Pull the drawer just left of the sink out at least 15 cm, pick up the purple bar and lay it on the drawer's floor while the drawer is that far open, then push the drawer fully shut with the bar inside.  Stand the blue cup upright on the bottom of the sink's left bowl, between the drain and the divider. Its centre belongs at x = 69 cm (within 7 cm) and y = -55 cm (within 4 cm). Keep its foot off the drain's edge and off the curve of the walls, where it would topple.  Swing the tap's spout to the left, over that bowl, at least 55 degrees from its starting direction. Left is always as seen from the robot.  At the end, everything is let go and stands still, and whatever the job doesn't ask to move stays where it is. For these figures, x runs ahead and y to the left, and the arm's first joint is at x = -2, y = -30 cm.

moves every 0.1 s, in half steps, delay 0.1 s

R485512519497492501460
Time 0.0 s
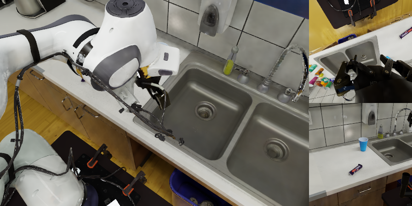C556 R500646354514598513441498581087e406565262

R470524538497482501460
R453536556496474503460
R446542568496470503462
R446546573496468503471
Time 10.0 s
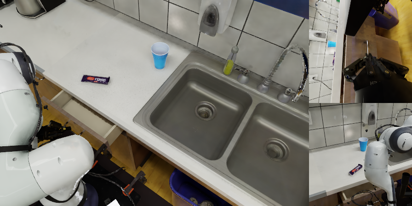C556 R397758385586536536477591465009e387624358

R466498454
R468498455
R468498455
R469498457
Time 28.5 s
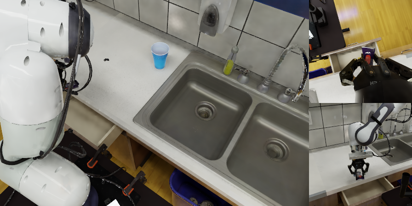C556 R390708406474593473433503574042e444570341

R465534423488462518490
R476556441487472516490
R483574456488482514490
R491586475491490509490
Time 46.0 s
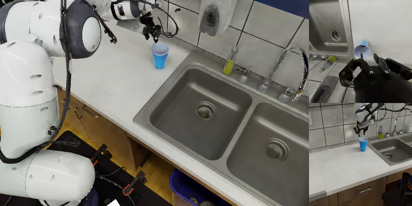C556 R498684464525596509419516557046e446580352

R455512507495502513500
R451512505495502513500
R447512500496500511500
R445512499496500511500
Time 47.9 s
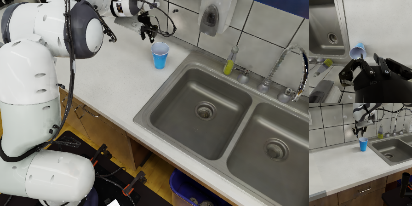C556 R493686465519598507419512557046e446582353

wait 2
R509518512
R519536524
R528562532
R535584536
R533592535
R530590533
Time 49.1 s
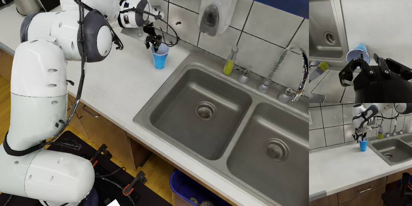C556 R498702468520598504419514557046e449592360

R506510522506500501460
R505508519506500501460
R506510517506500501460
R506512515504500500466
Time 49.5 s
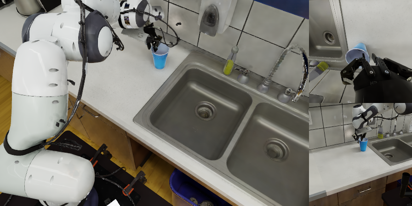C556 R498703469520598505419514557029e449593361

R504512514504500500476
R502510513503500502486
R500508509502500501492
R497510505502500501492
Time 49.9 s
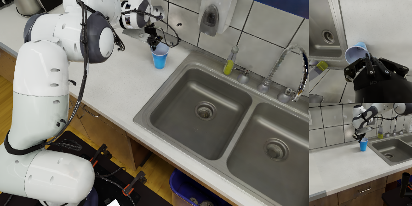C556 R499703470520598506419513557008e450594361

R496510503500500500492
R496510503
R497510501
R496510500
R496510500
R496486500
R496462500
R497438498
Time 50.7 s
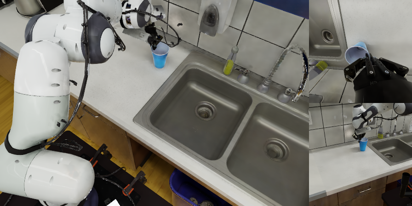C556 R500702471520598507419512557008e450594361

R497416494
R496426486
R494440478
R494460474
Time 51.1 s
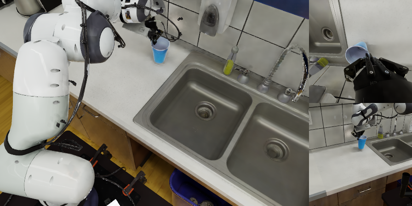C556 R500696474520597509419511557008e450593361

R494474474495500502492
R494480474495500502492
R494480474495500502492
R494480474
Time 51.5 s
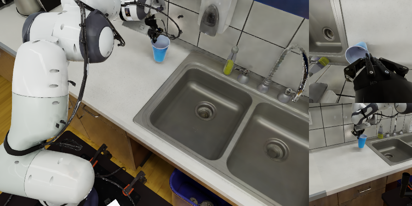C556 R500694473520598509419511557008e450592360

R494482478
R495488484
R497496489
R498502495
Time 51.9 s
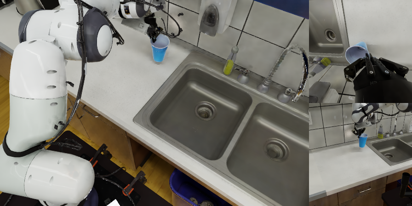C556 R499691471519598507419512557008e449589358

R501506498
R503504504
R503502506
R505500507
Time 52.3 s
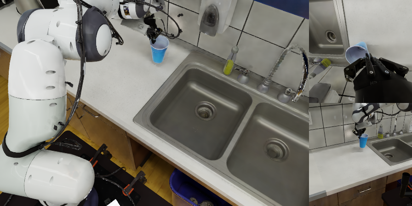C556 R499692470519598506419512557008e449588358

R505500507
R505500507
R505500507
R504500509
R502500508
R503500506
R502502505
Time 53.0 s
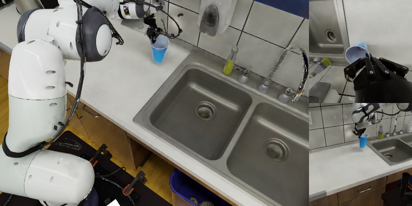C556 R499691470519598507419512557008e449589358

R502502505
R503502504
R503502504
R501504503
R501504503
R501504503
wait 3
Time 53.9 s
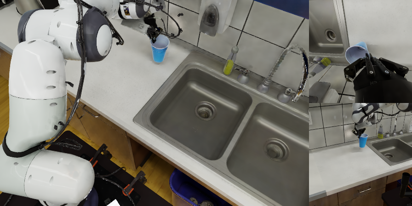C556 R499692471519598507419512557008e449589358

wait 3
R520500477
R540500456497500498492
R558500436
R564498421
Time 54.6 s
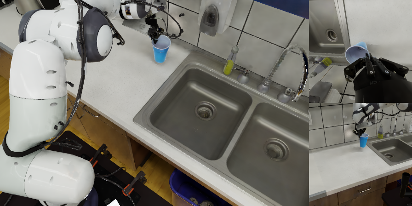C556 R502692469521598506419513558008e450589358

R564494414
R558488409497496501492
R554484407496496503492
R549484408496494503492
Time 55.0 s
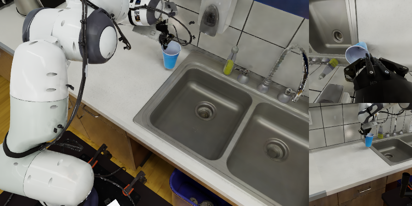C556 R514693460522597505421515559008e453587355

R549486408497494501492
R549488408499494502492
R549488408
R549488408499494502492
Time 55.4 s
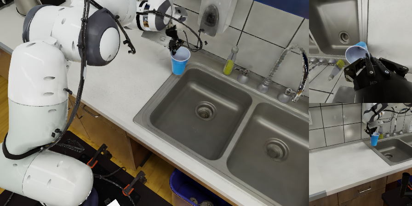C556 R524693450523597503421517558008e456583351

R549488408
R548488410497494501492
R548488410
R547490412
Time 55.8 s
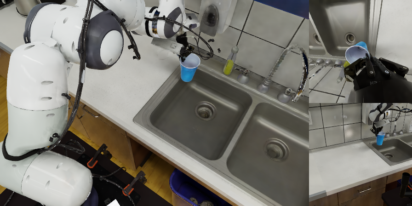C556 R534693439523597502421518558008e459580347

R549492413499496502492
R549494413
R549498415497496501492
R548502417
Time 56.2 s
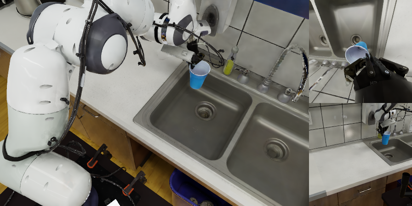C556 R544693429523597500421519558008e462578344

R547510421
R547514423500494500492
R548522426500494500492
R549530429
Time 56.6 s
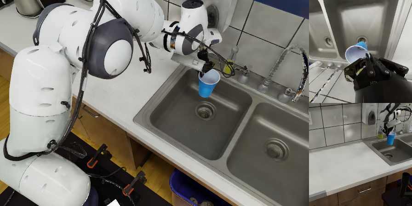C556 R553695419524597499421520558008e466578342

R548540435498494499492
R548552442
R546564450
R545572456498496499492
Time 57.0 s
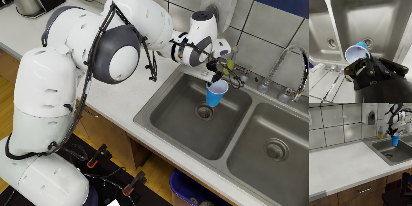C556 R561701410524597498421521557008e470580341

R543578460
R545578465
R546580471498496499492
R546580475
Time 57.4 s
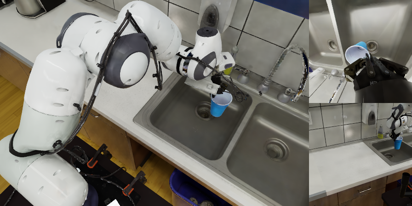C556 R567712403525597496421523557008e475585343

R539582483
R531578490
R523564497
R512554502
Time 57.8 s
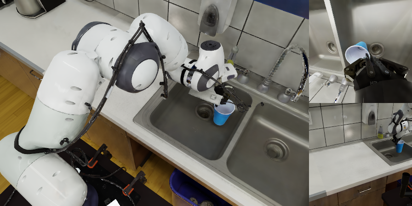C556 R572724399526596494421524556008e479592345

R508544507
R505538507
R503532506
R504528505
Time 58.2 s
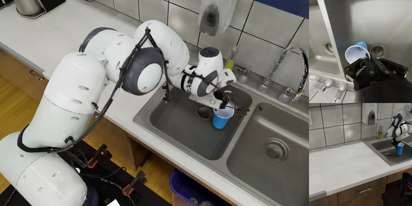C556 R572731399526596494421525556008e481597347

R504518505
R503516504
R503516504
R503518504
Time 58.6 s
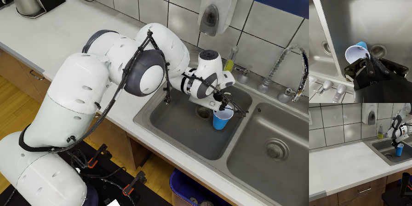C556 R573734399526596494420525555008e482600348

R501520503
R501516503
R501510503
R502510501
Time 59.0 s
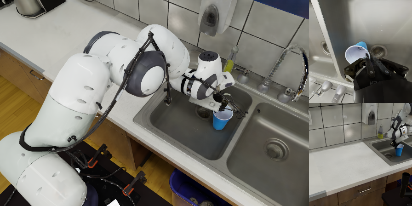C556 R573735399526596494420525555008e483601348

R500510500
R500510500
R497510501
R497510501
R496510500
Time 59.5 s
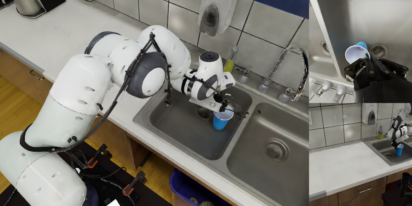C556 R573735400526596495421524556008e483601348

R496510500
R496510500501498503530
R496510500501498503530
R496510500501498503529
R500504500502500501520
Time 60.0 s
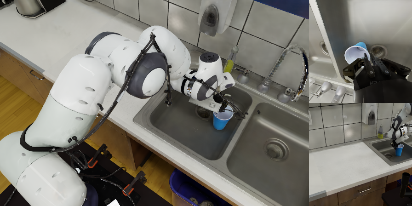C556 R573737399526597495420524555023e484601348

R502496501502500501511
R503492504
R501490503
R497492501
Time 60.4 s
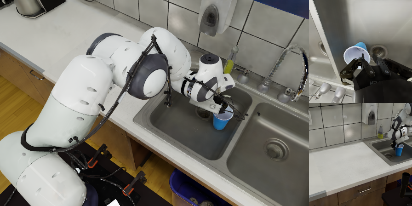C556 R573737400525597496420523555038e484602348

R497496498
R495496497
R496496495
R496496495
R496496495
R488464498
R479432497
R488392484505502498522
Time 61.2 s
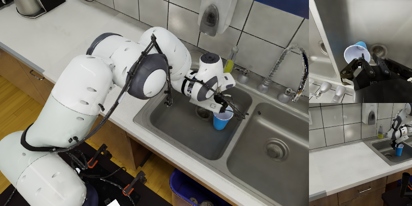C556 R574736400526597497420523555038e484601347

R497364469511502497522
R519360446517504494519
R536368431524506490510
R549382424529506489500
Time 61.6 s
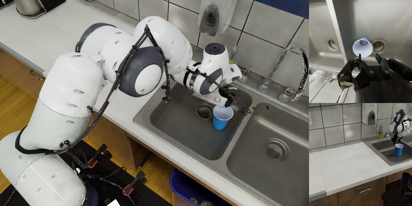C556 R577718399529596502422522558060e482590341

R552394424533504486500
R553398429533504486500
R554398432533504486500
R554396436533504486500
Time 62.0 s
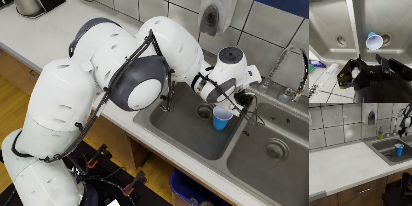C556 R588702388535592517425517564060e483581328

R556394437533506486500
R559396439531506485500
R561398440531506485500
R564408446529506484500
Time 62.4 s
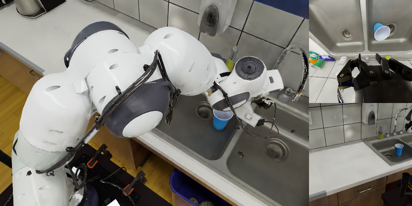C556 R599686379541586531428510568060e485575314

R571418450529506484500
R572440462526506487500
R570458477522504489500
R568476490519504490500
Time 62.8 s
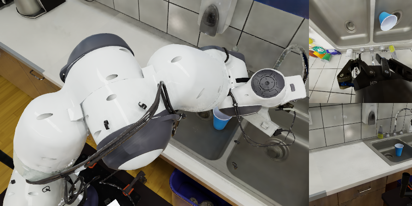C556 R608672371547578541430505571060e487573302

R557492500516504493500
R554500502513504493500
R551504503512504495500
R548502504510504494500
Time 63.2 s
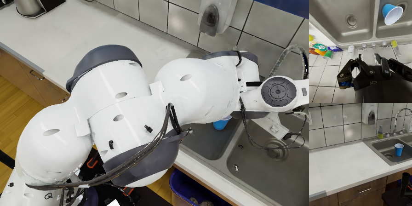C556 R614669369550574546430503572060e489575297

R545502502510504494500
R541502500510504494500
R539504499509504496500
R539504496509506496500
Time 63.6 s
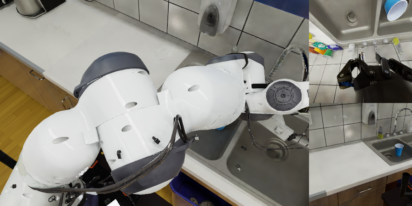C556 R618668369551571548430501572060e492578295

R538504498506506497500
R531506499506504497500
R525508500504504497500
R521508500
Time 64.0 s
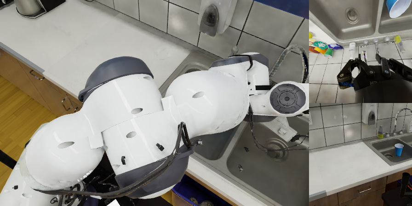C556 R621667369552570549431500572060e493579294

R519510499
R516510500
R516510500
R516510500
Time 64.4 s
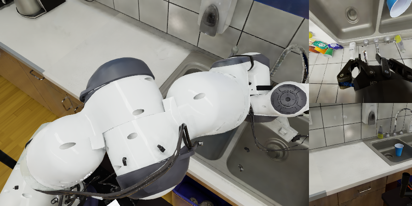C556 R621667369552569549431500573060e494580294

R511508501
R508504502
R503502502
hold
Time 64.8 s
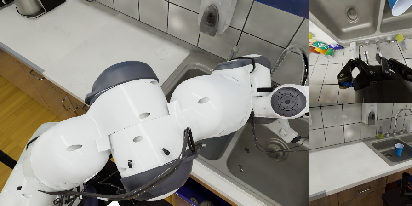C556 R623668369553569550432500573060e495581294

hold
R497498496
R497498496
R497498496
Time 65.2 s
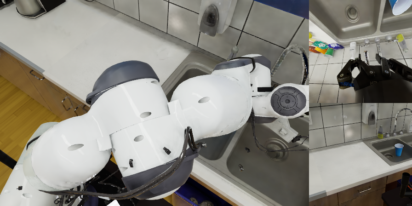C556 R623668370553569549432500573060e496582294

R497498498
R497498498
R497498498
R497498498
R497498498
R497498498
R497498498
R497498498
R497500498
R496500500
R496502500
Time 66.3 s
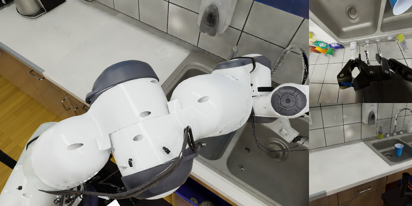C556 R624668369554568549432500574060e495582295

R496502500
R508516514
R524528527
R538536542
R554540555
R558542560
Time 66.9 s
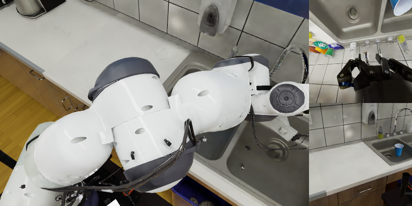C556 R624670371554569548432502574060e496583298

R556542559
R537536548
R519528540
R499520531
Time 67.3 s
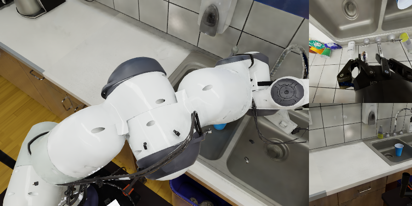C556 R628674379554569548432501574060e500588303

R486514524502502501500
R461514529501504503500
R437514536500506504500
R414514544497506505500
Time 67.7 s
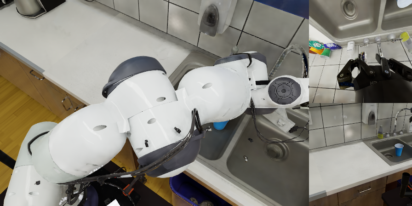C556 R628674380555569548434501575060e499588305

R400514552499506506500
R393512560499506506500
R397510557499506506500
R405508548497508505500
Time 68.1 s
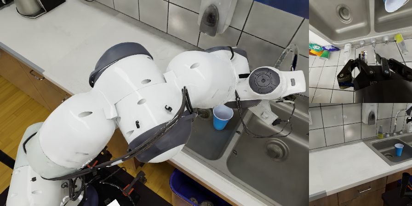C556 R616675386555570545436501577060e494583309

R413506541497510505500
R419504542497510505500
R421504547499510506500
R426506555499510506500
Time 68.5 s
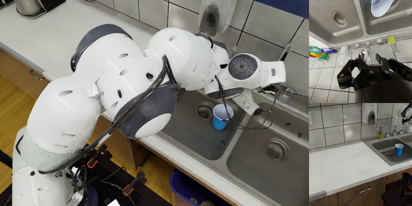C556 R605675393555572542439501579060e486578317

R428508559497510505500
R433510566497508505500
R435512571497508505500
R441516577499506506500
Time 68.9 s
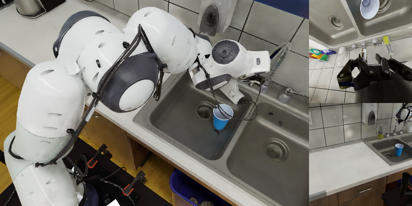C556 R596674402556573538443501582060e478575327

R445518577498506508500
R454522575496506507500
R465526572496504507500
R473528574494504506500
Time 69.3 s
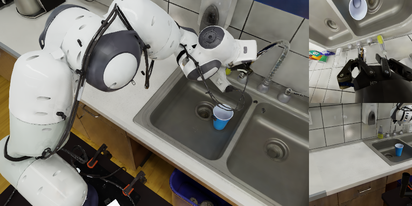C556 R589672411557574536447500585060e470575335

R480532576494502506500
R491534561494500503500
R499536547495498502500
R492528514495498502527
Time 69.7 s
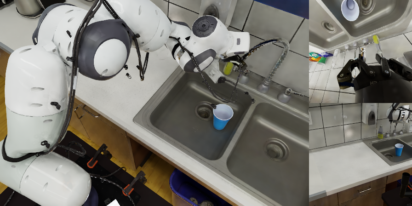C556 R585671418556576534449498586060e465576340

R482520488495498502527
R461508471495496502525
R436498462495496502515
R438498475495494502506
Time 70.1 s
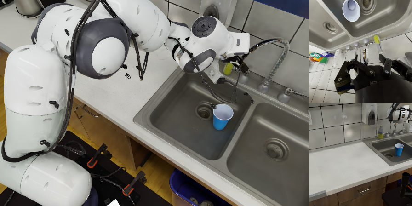C556 R584671415556576533451499587084e464575340

R429492479496494503500
R432494483497492501500
R435496482496494500500
R445500488496494500500
